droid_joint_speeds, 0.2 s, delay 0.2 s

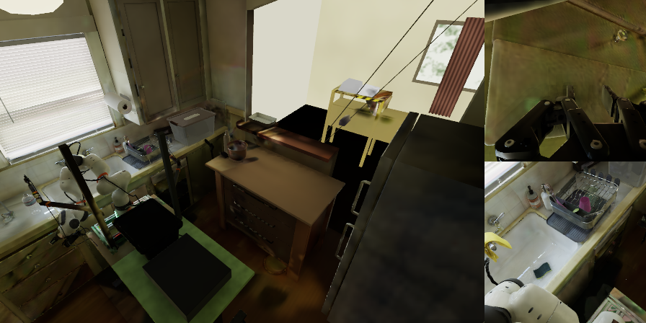R joints 8 63 53 -140 -149 106 140, 228 486 51, 62 44 -65, -51 85 9, 35. Camera -1650 438 1621, 54 -62 -57, -75 -66 0

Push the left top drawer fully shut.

[0.04, -0.08, -0.05, 0.05, 0.02, 0.11, 0.04, 0.58]
